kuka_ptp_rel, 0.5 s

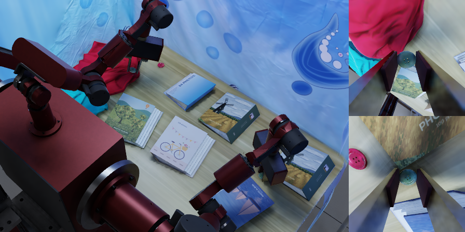R joints 138 -101 -68 -80 -28 120 12, 505 -327 12, 2 0 -100, -56 -83 -1, 27. L joints -135 -116 99 -74 19 138 -55, 511 272 105, -23 15 -96, 62 -74 -26, 27. Camera -256 -593 1300, 46 40 -79, 65 -76 0

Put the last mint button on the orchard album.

R: GRIP(18.9)
L: PTP_REL {A1 19.67, A2 -2.27, A3 19.99, A4 -28.83, A5 -1.88, A6 2.64, A7 19.58}
L: GRIP(15.1)
